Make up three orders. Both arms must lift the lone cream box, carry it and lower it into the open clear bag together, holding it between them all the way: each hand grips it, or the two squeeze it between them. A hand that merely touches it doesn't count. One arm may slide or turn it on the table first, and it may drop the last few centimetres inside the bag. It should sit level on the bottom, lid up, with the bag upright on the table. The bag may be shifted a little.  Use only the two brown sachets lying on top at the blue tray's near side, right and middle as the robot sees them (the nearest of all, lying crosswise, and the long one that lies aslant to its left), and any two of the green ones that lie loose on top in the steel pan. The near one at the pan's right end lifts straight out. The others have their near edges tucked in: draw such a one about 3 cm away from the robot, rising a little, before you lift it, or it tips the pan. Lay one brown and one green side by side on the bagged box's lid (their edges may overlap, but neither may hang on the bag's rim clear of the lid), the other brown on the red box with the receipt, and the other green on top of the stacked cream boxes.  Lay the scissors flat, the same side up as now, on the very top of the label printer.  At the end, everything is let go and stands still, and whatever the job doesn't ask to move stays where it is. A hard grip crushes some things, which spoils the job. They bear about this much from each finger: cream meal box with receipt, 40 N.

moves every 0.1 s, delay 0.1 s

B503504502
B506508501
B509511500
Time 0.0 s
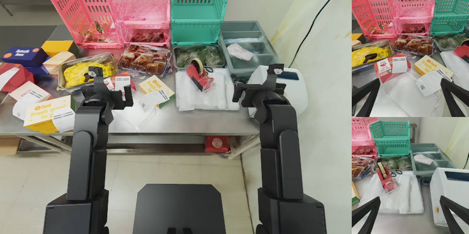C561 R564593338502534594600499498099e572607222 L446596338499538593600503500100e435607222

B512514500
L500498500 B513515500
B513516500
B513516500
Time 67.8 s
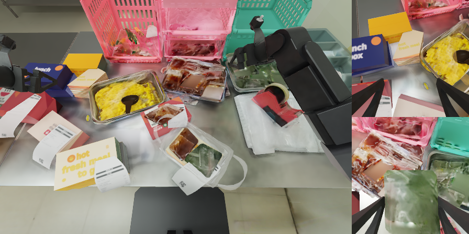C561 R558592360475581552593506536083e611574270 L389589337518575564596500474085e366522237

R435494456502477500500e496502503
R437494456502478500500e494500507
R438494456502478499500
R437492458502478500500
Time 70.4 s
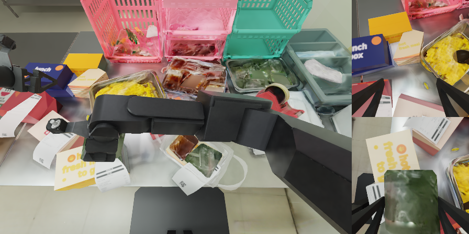C561 R446600282452588495490500600083e546570297 L389589337518575564596500474085e366522237

R502502502
R502502502
R501501501
hold
hold
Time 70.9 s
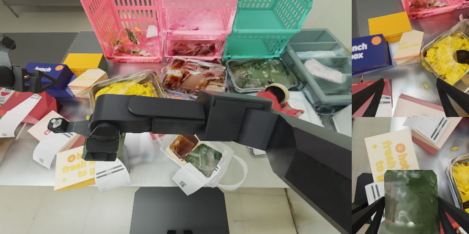C561 R446600283453588496491500600083e546570297 L389589337518575564596500474085e365522237

hold
B497505505
B495508509
B492512513
B490514513
B489515515
B489515515
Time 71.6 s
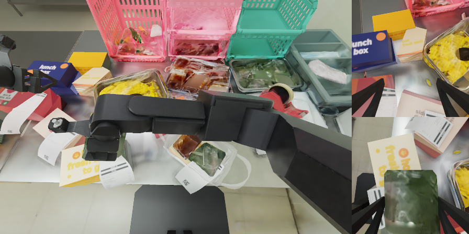C561 R445601284453588496491500600083e545571298 L389590338518575564596500473085e365522238

B489515515
B489515515
B489515515
B492511511
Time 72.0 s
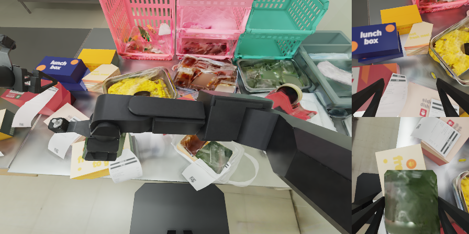C561 R448600280453588495491500600083e548570295 L391589334517575564597500474085e368521235

B494507506
hold
hold
hold
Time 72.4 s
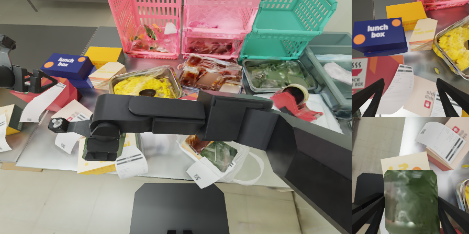C561 R443599286453588496491500600083e543569299 L386588340518575564596500473085e363520240

hold
hold
R501508499500502499500
R501515499500503499500
R501518498
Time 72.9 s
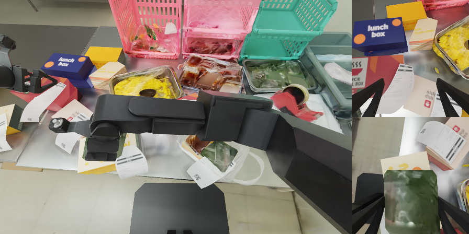C561 R443600285453588497492500600083e543569299 L386588340518575564596500473085e363520240

R501519498e501499502
R502517501e501495504
R505515504
R503509505501502499514
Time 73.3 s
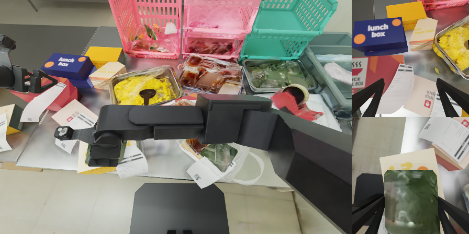C561 R443605284453588496492500600083e543569299 L386588340518575564596500473085e363520240

R503505504501502499514
R502502502500501499509
R502500501e500494504
R501488502500500501500e501490507
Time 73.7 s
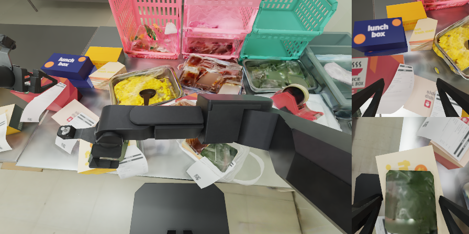C561 R443606285454589496495501600096e543568300 L386588340518575564596500473085e363520240

R501475502501499503500
R508462501501500507500
R517455500500500509500
R533458502500500511500
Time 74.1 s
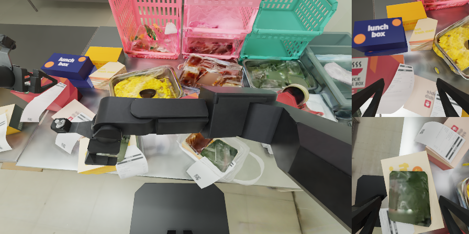C561 R445597285450587497494501600096e547565302 L386588340518575564596500473085e363520240

R542460503500500514500e557493503
R540470501500499512500e553494501
R531476502502499508500
R512484497500499505500
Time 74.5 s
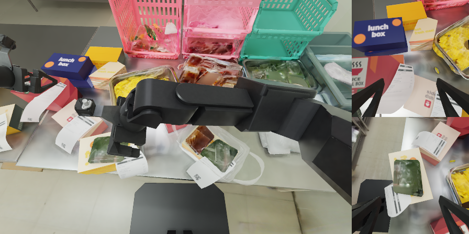C561 R461585287438578497495501600096e565563303 L387588340518575564596500473085e363520240

R503491496501499503500
R500496498
R500497499
R500497499
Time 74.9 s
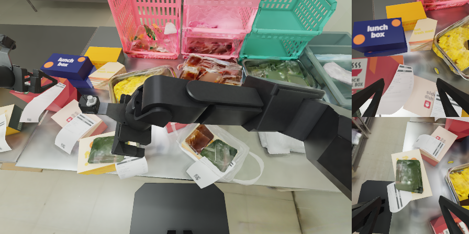C561 R462583286437577496494501600096e568563303 L386588340518575564596500473085e363520240

R501497499
R501498499
hold
hold
hold
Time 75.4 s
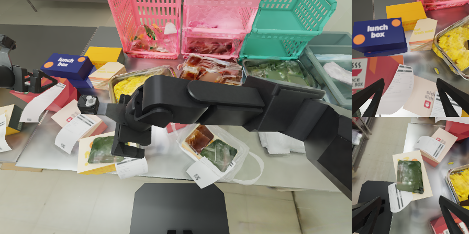C561 R462582286436577496494500600096e569563302 L386588340518575564596500473085e363520240

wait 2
R512499505500506501500
R524498509501512502500
R544498512501519503500
R555497512501524505500
R565494512501528506500
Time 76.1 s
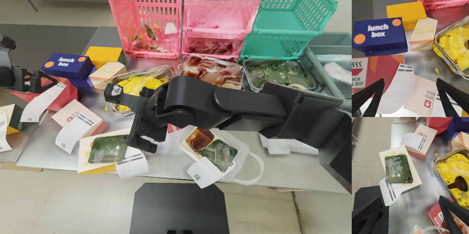C561 R477580294434573518523497597096e583566295 L386588340518575564596500473085e363520240

R568494512500529506500
R567493511501528506500
R568494514502530506500
R568495512502530505500
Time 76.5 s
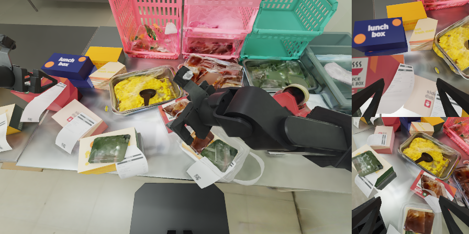C561 R502578302442568546560497580096e602569281 L386588340518575564596500473085e363520240

R569497510502531504500
R568498507502532502500e526506458
R568500505501532501500e520507461
R566502503501532502500
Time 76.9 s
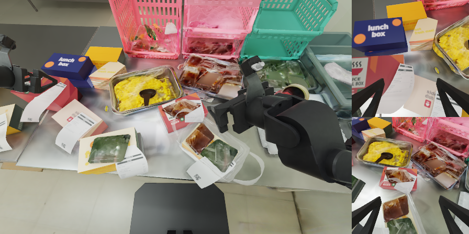C561 R532575308469562572591497542096e616569265 L387588340518575564596500473085e363520240

R569502504502533500500
R567504503501532500500
R569504505502533499500
R572507508501535498500e465564421
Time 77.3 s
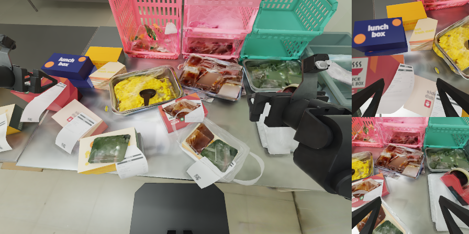C561 R561572309505557582600498496096e619572251 L386588340518575564596500473085e363520240

R573509506501538502500e430586418
R574510504502541506500e419577443
R580510502501541505500e432550472
R557512503500528504500
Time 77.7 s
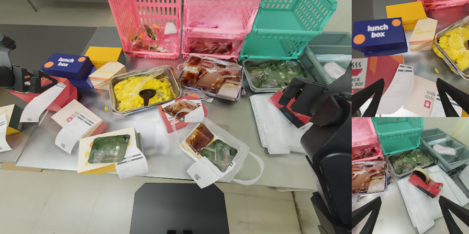C561 R588571311544552573587498450096e602594229 L386588340518575564596500473085e363520240

R536508505500517502500
R517506504499508501500
R506506503499503501500e486507503
R499506502e487507501
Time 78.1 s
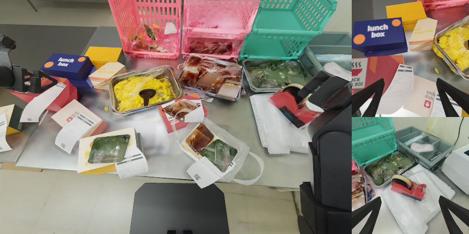C561 R602572312558551563574499433096e594598229 L386588340518575564596500473085e363520240

R497508501499501503500
R499506502
R499505502
R499505502
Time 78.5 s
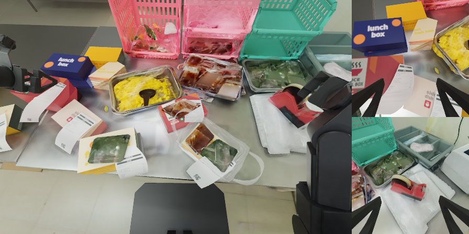C561 R601573311558552563574500432096e591600228 L386588340518575564596500473085e363520240

R499504502
R499503501
R499502501
hold
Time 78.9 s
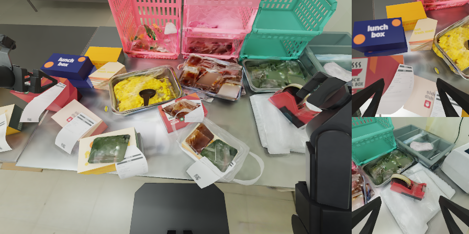C561 R601573312558553562573500432096e591600229 L386588340518575564596500473085e363520240

hold
hold
hold
hold
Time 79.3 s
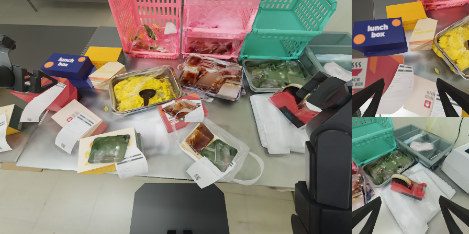C561 R601573312558553562573500432096e591600229 L386588340518575564596500473085e363520240

hold
hold
hold
hold
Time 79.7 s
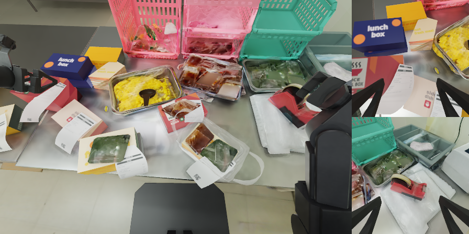C561 R601573312558553562573500432096e591600229 L386588340518575564596500473085e363520240

hold
hold
hold
hold
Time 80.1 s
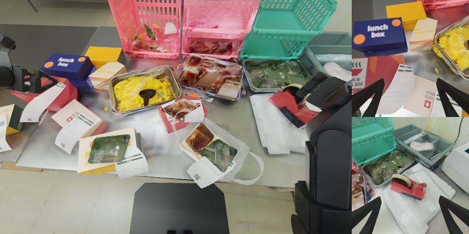C561 R601573312558553562573500432096e591600229 L386588340518575564596500473085e363520240

done
